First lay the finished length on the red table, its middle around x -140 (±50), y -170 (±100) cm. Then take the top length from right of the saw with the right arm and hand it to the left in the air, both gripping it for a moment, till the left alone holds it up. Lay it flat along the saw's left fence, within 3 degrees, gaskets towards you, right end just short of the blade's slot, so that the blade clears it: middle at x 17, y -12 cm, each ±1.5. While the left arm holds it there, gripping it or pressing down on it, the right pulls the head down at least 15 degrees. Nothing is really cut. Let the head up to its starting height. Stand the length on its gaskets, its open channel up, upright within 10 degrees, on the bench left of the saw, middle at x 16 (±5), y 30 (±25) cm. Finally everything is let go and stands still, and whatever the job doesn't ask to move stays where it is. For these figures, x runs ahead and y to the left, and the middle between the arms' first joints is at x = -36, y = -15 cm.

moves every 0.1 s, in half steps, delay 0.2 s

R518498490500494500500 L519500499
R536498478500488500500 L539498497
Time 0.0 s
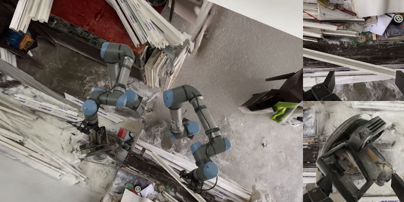C578 R394773253479587455410502544087 L554776171475588458413498548088

R578494451501470502500 L588496493
R609488433501460502500 L621492492
R635488417501450502500 L651490491
R638490415503450501500 L654490492499498498500
R642500413503450501500 L660492490
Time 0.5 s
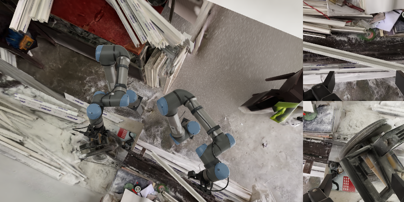C578 R409772244487587452404501526087 L570776170475588459413498548088

R640508411503454501500 L660492490
R639524412503460501500 L660490490
R636530412504464502500 L659492488
R634542413504470502500 L660492490499498498500
R633546411504472502500 L660494490
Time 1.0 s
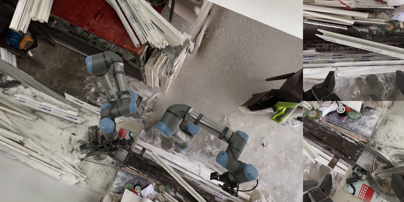C578 R441774224504588453400500490087 L607774168476588458412499548088

R630556414506476501500 L659492491
R627560413507476503500 L659492491
R625564414507478503500 L654492492
R625564414507478503500 L650494492500498500500
R625566414507480503500 L611496492
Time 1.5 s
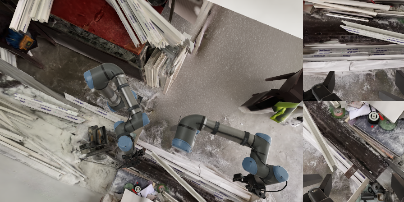C578 R471786204512590459405499470087 L643773166477588458412500547088

R624566415507480503500 L577496496
R625566414506480501500 L532498497
R625566414506480501500 L516500499
R625568417506480501500 L502500499
R623570418505480504500
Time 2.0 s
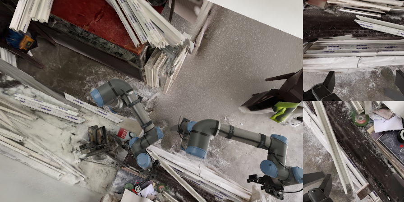C578 R496800186516592465410499456087 L663772164477588457411500546088

R619576423505480504500
R616582425504480502500
R609590433506480501500
R606594435503480501500
R598602445503482501500
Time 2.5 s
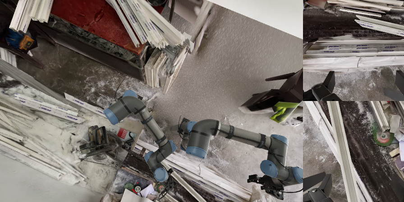C578 R524816168519594471418499443087 L663772164477588457411500546088

R593608451500482500500
R586610459500482500500
R581608459500482500500
R562582470500488500500
R543558478500492500500
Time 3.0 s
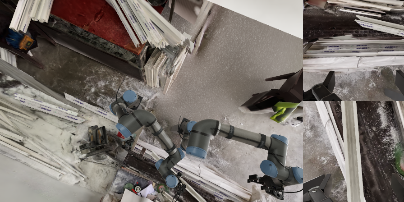C578 R547842154523594476428500430087 L663772164477588457411500546088

R520526491
R509512496
hold
hold
hold
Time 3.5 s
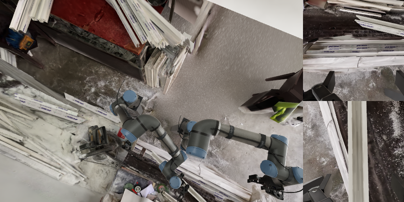C578 R554852151524594477432500427087 L663772164477588457411500546088

hold
R503510498
R507520495
R512544489500500500491
R516562484500500500491
R521578481500500500485
R523582480500500500493
R518566483500500500491
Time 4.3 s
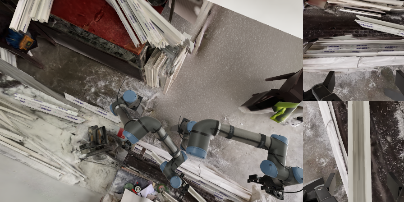C578 R557860149524594477432500427078 L663772164477588457411500546088

R511546488
R505522494
R503512498
R502504499500500500490
R500502500500500500490
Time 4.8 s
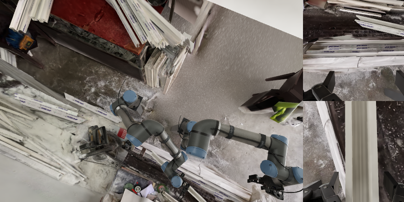C578 R560872146524594478432500427069 L663772164477588457411500546088

R500500500500500500483
R500500500500500500492
R498500501500500500460
R498500501500500500460
R499488503500500500460
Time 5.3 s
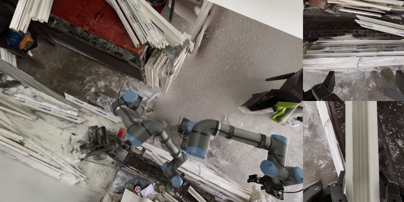C578 R560872146524594477432500427049 L663772164477588457411500546088

R499476503501500502460
R503444508500500500460
R507416507499500498460
R510398510
R510400510
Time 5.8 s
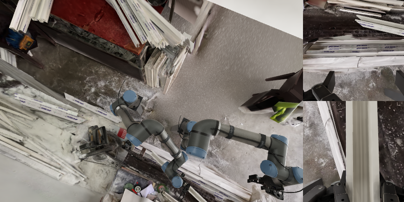C578 R560867147524595478432500427043 L663772164477588457411500546088

R507420507
R505442504
R503472501
R503482498
R501490497
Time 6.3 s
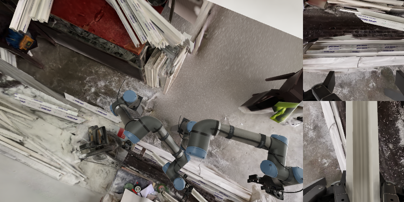C578 R561851149524595478432500427043 L663772164477588457411500546088

R502492499
R502494499
R502494499
R502494499
R502496499
R500496500
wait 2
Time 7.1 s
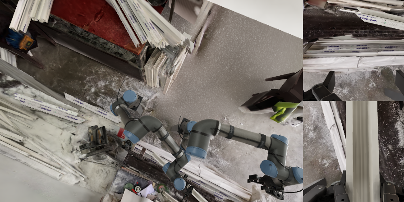C578 R562850149524594478432500427043 L663772164477588457411500546088

hold
hold
R489486505
R480468509
R455422523501496502490
R437390531500492500490
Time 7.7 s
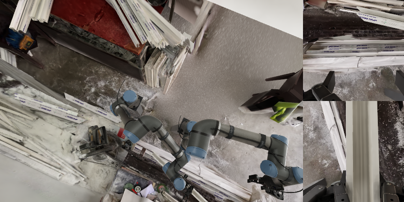C578 R561848149524594478432500427043 L663772164477588457411500546088

R422362541500490500490
R417358542500490500490
R417354545500490500490
R416356543500490500490
R416358543500492500490
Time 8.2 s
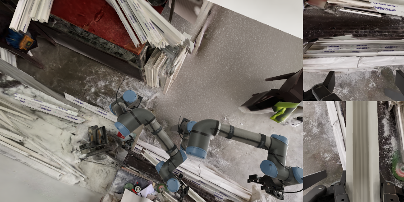C578 R548825156525594479436500423043 L663772164477588457411500546088

R417356542500492500490
R411360547500494500490
R404366551500494500490
R390384558
R381392564499500498490
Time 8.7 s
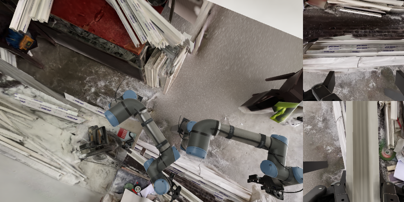C578 R526789168526595481442500419043 L663772164477588457411500546088

R370416572500506500490
R363432576500508500490
R356456579500512500490
R352468582500514500490
R352482584500516500490
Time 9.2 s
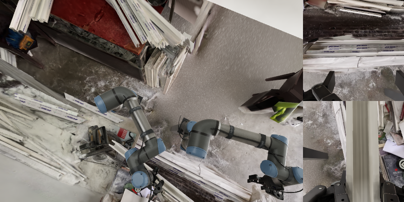C578 R498768183526594480440500420043 L663772164477588457411500546088

R352488584500518500490
R352494584502518499490
R352494584502518499490
R352494584500518500490
R352494584500518500490
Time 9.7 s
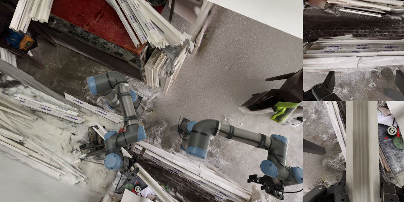C578 R463764203523594477429500429043 L663772164477588457411500546088

R352496584500520500490
R352498584502520499490
R351498587500524500490
R353500586500524500490
R353500586500528500490
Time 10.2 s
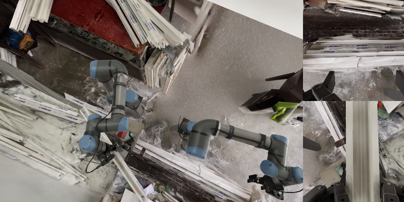C578 R429763222519594473419500441043 L663772164477588457411500546088

R353502586502528499490
R351504587502532499490
R353504586500532500490
R353506586500536500490
R354506588500538500490
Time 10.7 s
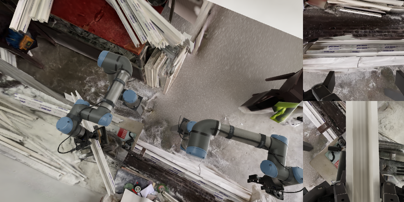C578 R395763242513594470408500461043 L663772164477588457411500546088

R352508589500540500490
R353508586500540500490
R353510586500542500490
R353510586500544500490
R352510589500544500490
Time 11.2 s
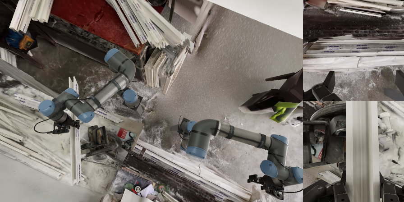C578 R361765262503594467400500491043 L663772164477588457411500546088

R351510590500544500490
R351512590500544500490
R352512589500544500490
R357512585499544498490
R362510585499542498490
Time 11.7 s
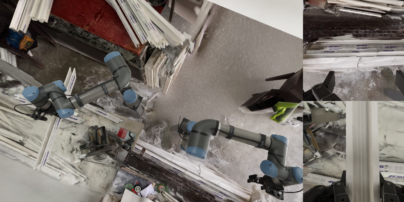C578 R328767283491594468404499526043 L663772164477588457411500546088

R396510564500532500490
R428506544500520500490
R468504517500508500490
R484502509
hold
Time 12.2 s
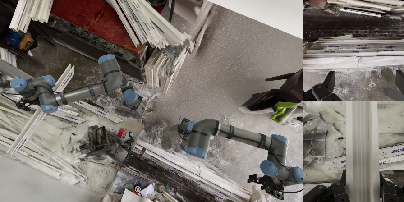C578 R304769298483594471413500550043 L663772164477588457411500546088

hold
R498506518500504500490
R495510539500508500490
R493520592500520500490
R492526629500526500490
R491534661500534500490
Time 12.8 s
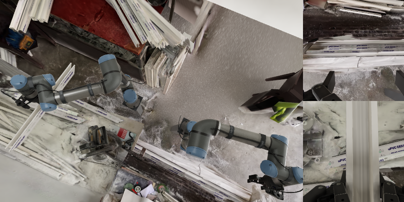C578 R302770303482594472415500553043 L663772164477588457411500546088

R490534662500534500490
R489534668500534500490
R489534668500534500490
R491538668500534500490
R495538666499534498490
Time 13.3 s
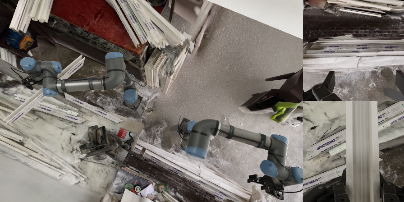C578 R300777335476594477430500571043 L663772164477588457411500546088

R501538669499534498490
R506536668499534498490
R515534667500536500490
R522538667502534499490
R529536667500536500490
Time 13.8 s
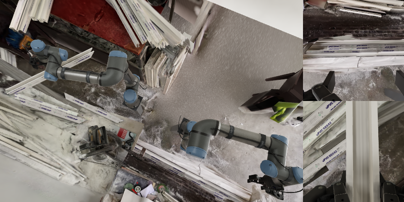C578 R300785377471594485454500589043 L663772164477588457411500546088

R535536665500534500490
R543534662500536500490
R547534661500534500490
R555532661500534500490
R561530660500534500490
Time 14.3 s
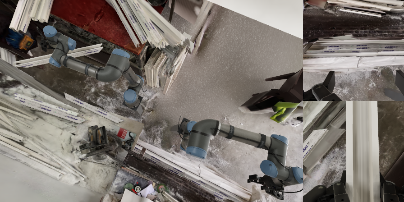C578 R308793415468594494480500598043 L663772164477588457411500546088

R566530653500534500490
R569530654500534500490
R569532654500534500490
R570530656500534500490
R571532653500534500490
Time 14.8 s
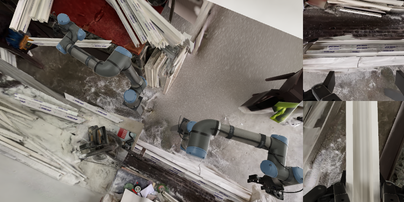C578 R322800450467594503507500600043 L663772164477588457411500546088

R571534650500532500490
R569538647500530500490
R569540644500528500490
R569544640500528500490
R569548637500526500490
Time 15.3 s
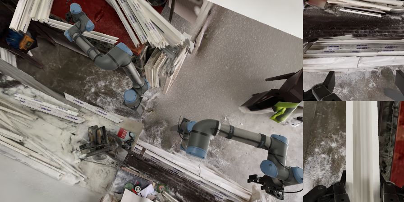C578 R338808485469594511532500595043 L663772164477588457411500546088

R567552633500524500490
R568556631500522500490
R566560625500520500490
R566562622500520500490
R565560616500518500490
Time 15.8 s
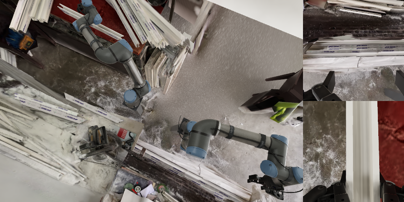C578 R354819515472594517550500586043 L663772164477588457411500546088

R562560612500518500490
R548546584497512499490
R532534558497510499490
R514516524
R507508510
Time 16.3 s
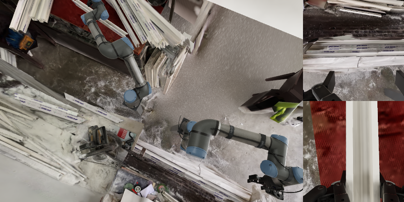C578 R367831539474594520561500579043 L663772164477588457411500546088

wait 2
R503514501
R503528501
R503562501
R501586502
R503604501
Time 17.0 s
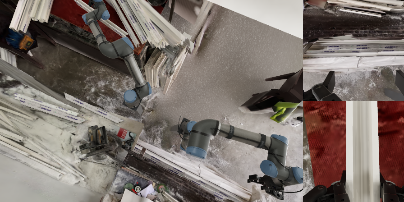C578 R368835541474595520562500578043 L663772164477588457411500546088

R503602501
R502578499
R500552500
R500526500
R502520499
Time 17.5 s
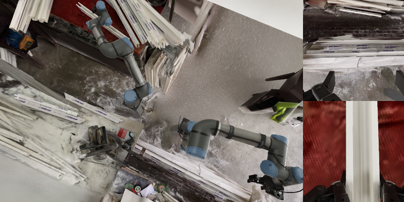C578 R368854541474595520562500578043 L663772164477588457411500546088

R502510499500500500527
R502506499500500500527
R500504500500500500527
R502504499500500500519
R502504499500500500508
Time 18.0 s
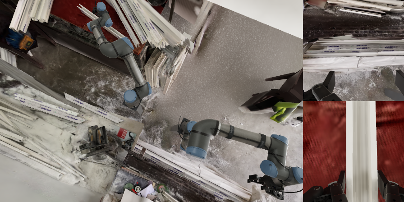C578 R368857541474594520562500578056 L663772164477588457411500546088

R502504499
hold
R500484500
R500468500
R500424500500500500510
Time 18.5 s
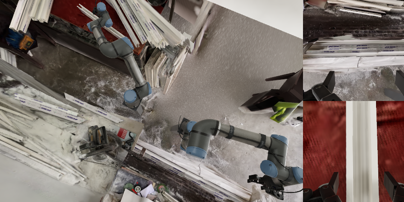C578 R368858541474594520562500578069 L663772164477588457411500546088

R498394501500500500510
R488372479501498502515
R477374455502498503507
R453404406503494505507
R439438375503494505500
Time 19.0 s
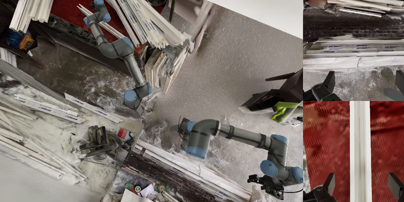C578 R368839539474594520562500579083 L663772164477588457411500546088

R427466351503492505500
R426470349505492507500
R425476348505490507500
R425476348505490507500
R425476348503492505500
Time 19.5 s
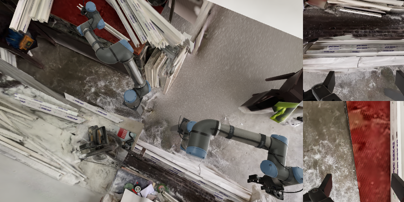C578 R353826510469593521557501582087 L663772164477588457411500546088

R425476348505492507500
R425478348505492507500
R427480347505492507500
R427482347503492505500
R428484346503492505500
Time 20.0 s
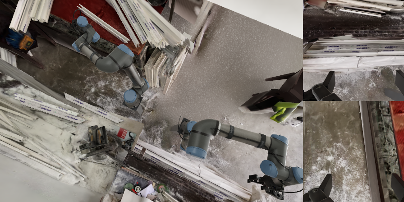C578 R336821475463590522551501586087 L663772164477588457411500546088

R428488346503492505500
R428492346503492505500
R428494346502492503500
R428498346502492503500
R430500344502494503500
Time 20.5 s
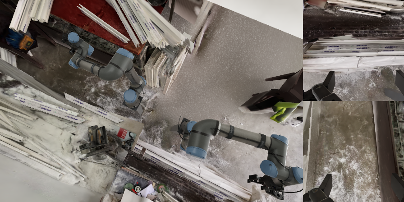C578 R319819439458588521546500589087 L663772164477588457411500546087

R432504343502494503500
R432508343502494503500
R432512343499492503500
R434516344499494503500
R434518344500494500500
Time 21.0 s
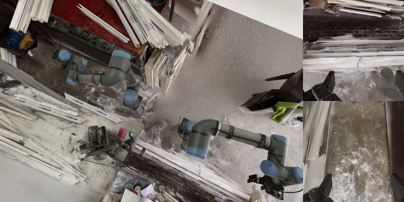C578 R303819404455587520541500591087 L663772164477588457411500546087

R436524343500494500500
R434526344
R436526343501496502500
R434526344501496502500
R434528344500494500500
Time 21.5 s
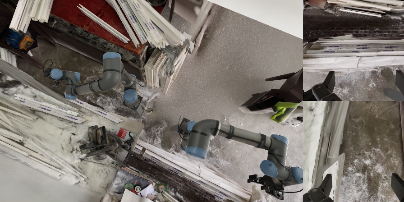C578 R288824368454587518537500593087 L663772164477588457411500546087

R434526344500494500500
R438532349
R442538355500496500500
R446550367
R450556374
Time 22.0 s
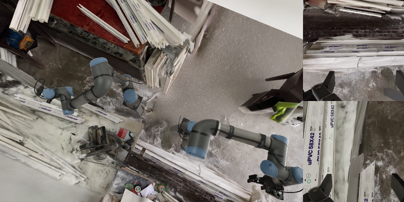C578 R274830333453586517533500594087 L663772164477588457411500546087

R457564387
R461566396
R472552427
R481536450
R493516478
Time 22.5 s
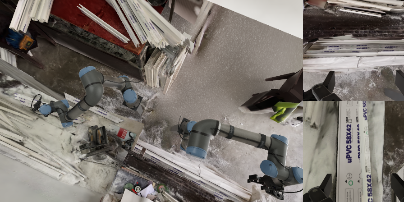C578 R264843306453587516532500595087 L663772164477588457411500546087

R495508489
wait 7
R498508501
R497518502
R491542504500498500494
R488562508502498499494
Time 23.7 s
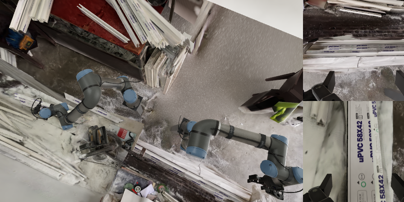C578 R261847302452586516532500595087 L663772164477588457411500546087

R485578510502498499490
R483580511500500500495
R488566511500500500493
R491550508
R496528505
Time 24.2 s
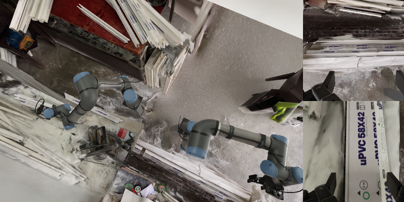C578 R258861303452586516531500595076 L663772164477588457411500546087

R498518504
R500504500
hold
R501500502499500498494
R501500502499500498494
